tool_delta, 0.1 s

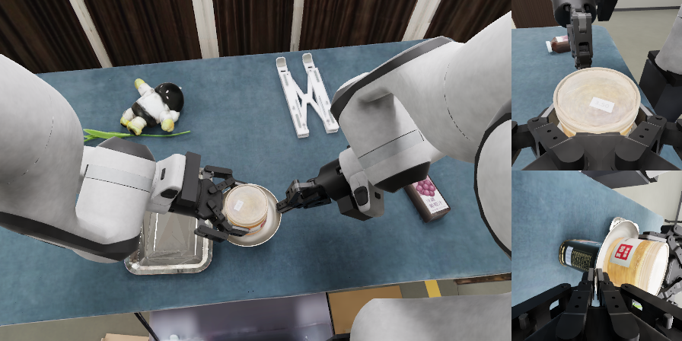R 56 711 314, -75 65 -12, -63 -76 -15, 3. L -26 694 299, 87 49 -2, -3 0 -100, 85. Camera 824, -1 87 49, 100 1 0

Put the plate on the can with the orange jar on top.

R502500499501500500525 L500502493500500500501
